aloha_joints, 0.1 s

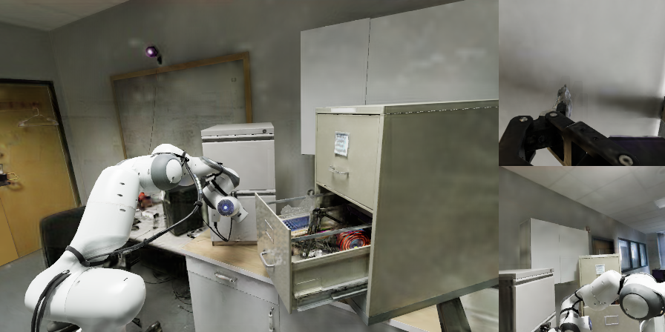R joints 24 37 -13 -94 135 153 -47, 812 200 270, 81 47 -36, 32 18 93, 88. Camera -173 -562 784, 81 54 -23, 55 -84 -5
[0.413, 0.642, -0.234, -1.635, 2.357, 2.667, -0.817, 1.00]

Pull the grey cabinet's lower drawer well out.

[0.415, 0.582, -0.253, -1.801, 2.412, 2.609, -0.911, 1.00]
